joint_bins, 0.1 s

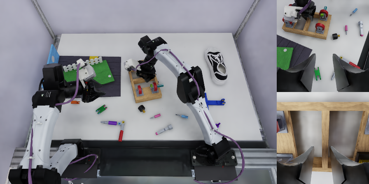R joints 32 148 140 -76 -24 -69, 407 -3 43, -14 40 -91, 97 23 -5, 32. L joints 1 53 52 -40 60 36, 222 182 249, 41 -85 -34, -90 -44 0, 35. Camera -181 12 955, 48 2 -88, 1 -100 -2

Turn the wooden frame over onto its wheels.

128 128 125 131 128 128 95 128 128 128 128 128 128 103
